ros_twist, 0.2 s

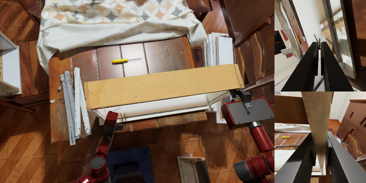R 395 -439 298, 95 -1 -32, 1 -100 7, 13. L 392 31 58, 67 -26 -69, -63 28 -72, 4. Camera 260 8 984, 24 -11 -96, -16 -98 7

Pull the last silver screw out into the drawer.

right_twist: {linear: {x: 0.000, y: 0.000, z: 0.000}, angular: {x: 0.00, y: 0.00, z: 0.00}}
right_gripper: {position: 0.000}
left_twist: {linear: {x: 0.045, y: -0.021, z: -0.032}, angular: {x: -0.01, y: -0.01, z: 0.03}}
left_gripper: {position: 0.000}
